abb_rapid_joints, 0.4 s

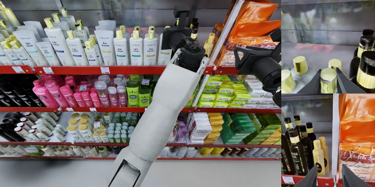R joints -10 -45 5 132 -60 -33 -33, 588 -265 801, 99 12 0, 12 -99 -4, 36. L joints 33 -11 -29 -99 10 44 -49, 717 -31 813, 98 21 -2, 21 -98 -2, 21. Torso joints -345. Base. Camera 157 62 1042, 68 2 -73, 2 -100 -1
T_ROB_R: MoveAbsJ [-10.2,-44.8,4.6,132.1,-60.5,-32.7,-32.9], vmax, fine, tool0;
T_ROB_R: g_MoveTo 35.6;
T_ROB_L: MoveAbsJ [33.1,-10.5,-29.3,-99.0,10.0,43.8,-49.0], vmax, fine, tool0;
T_ROB_L: g_MoveTo 20.8;
Set_torso [-345.0];
Set_base [0.0,0.0,0.0];

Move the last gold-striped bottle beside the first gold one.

T_ROB_R: MoveAbsJ [-10.2,-44.9,4.6,132.1,-60.5,-32.6,-33.0], vmax, fine, tool0;
T_ROB_R: g_MoveTo 36.0;
T_ROB_L: MoveAbsJ [32.8,-10.2,-29.8,-99.1,9.5,43.6,-49.0], vmax, fine, tool0;
T_ROB_L: g_MoveTo 9.7;
